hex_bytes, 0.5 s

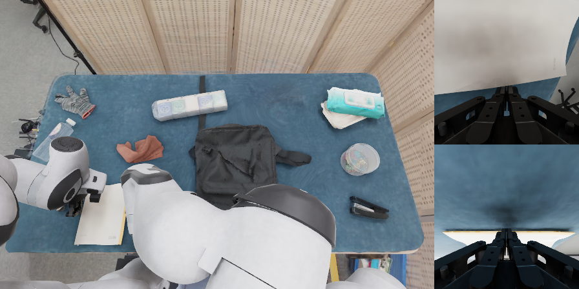R -308 828 76, -74 67 2, -4 -1 -100, 1. L -487 823 82, -32 85 -41, 12 -39 -91, 2. Camera 853, -1 93 36, 100 1 0

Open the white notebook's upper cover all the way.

81580181C800800800FFD8037FB815800800800FB7
